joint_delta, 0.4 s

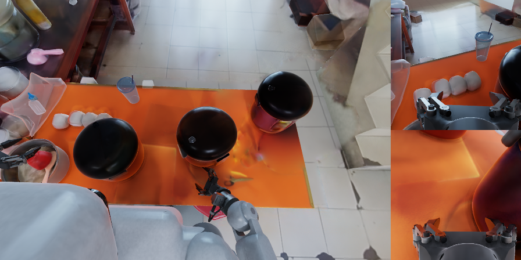R joints 43 -54 -118 139 -7 -3 -36, 226 -214 48, 51 47 -72, 85 -37 37, 88. L joints 134 -48 -113 -122 -51 35 49, 298 459 267, 76 -29 -59, -37 -93 -2, 89. Camera 107 -175 931, 38 -1 -92, 3 -100 2

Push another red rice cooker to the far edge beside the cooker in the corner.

R488514518516472488489501
